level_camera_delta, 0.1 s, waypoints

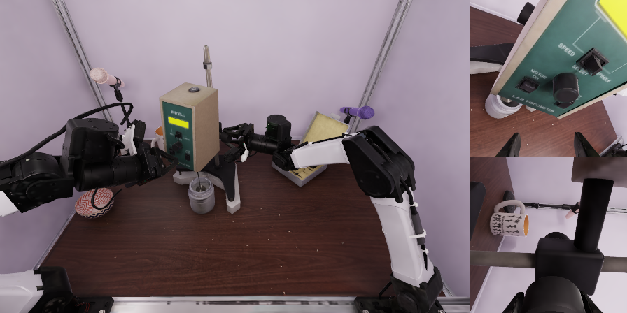R -29 422 626, -91 5 42, -8 -100 -6, 47. L -165 355 405, 57 46 68, 77 -59 -24, 46. Camera 641, 0 63 77, 100 0 0

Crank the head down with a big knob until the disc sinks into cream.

R500502500530499489499 L499500499501500500501
